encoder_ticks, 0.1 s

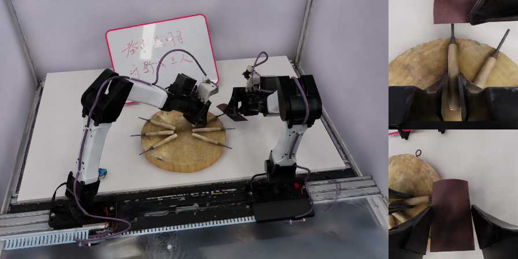R joints -4 81 28 22 -34 5, 341 -227 84, 74 51 -44, 38 -85 -37, 66. L joints -50 117 76 0 10 8, 317 -113 64, 34 -69 -64, -89 -45 1, 15. Camera -739 62 1041, 72 -10 -69, -13 -99 0
2008,2975,2362,2299,1664,2103,66,1478,3379,2913,2051,2163,2141,15

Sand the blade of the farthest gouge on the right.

2012,2977,2371,2288,1673,2093,46,1478,3396,2906,2014,2157,2138,0
